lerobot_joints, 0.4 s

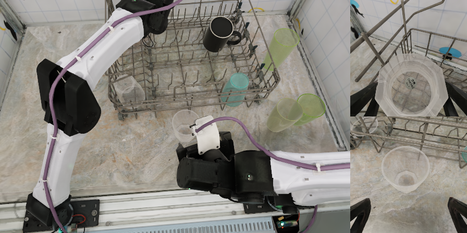R joints 82 67 38 -36 44 56, 152 -82 112, 74 19 -65, 27 -96 2, 96. L joints -36 137 134 -47 -52 -40, 548 85 206, 77 42 -47, 46 -89 -4, 68. Camera -48 -4 686, 44 -4 -90, -8 -100 0
{"right_j1.pos": 81.9, "right_j2.pos": 67.2, "right_j3.pos": 38.0, "right_j4.pos": -36.4, "right_j5.pos": 43.8, "right_j6.pos": 55.8, "right_grip.pos": 100, "left_j1.pos": -36.1, "left_j2.pos": 137.1, "left_j3.pos": 134.2, "left_j4.pos": -47.2, "left_j5.pos": -51.9, "left_j6.pos": -40.4, "left_grip.pos": 71}

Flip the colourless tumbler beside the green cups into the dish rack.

{"right_j1.pos": 81.9, "right_j2.pos": 67.2, "right_j3.pos": 38.0, "right_j4.pos": -36.4, "right_j5.pos": 43.8, "right_j6.pos": 55.9, "right_grip.pos": 100, "left_j1.pos": -36.2, "left_j2.pos": 136.4, "left_j3.pos": 133.3, "left_j4.pos": -46.8, "left_j5.pos": -51.5, "left_j6.pos": -40.7, "left_grip.pos": 49}
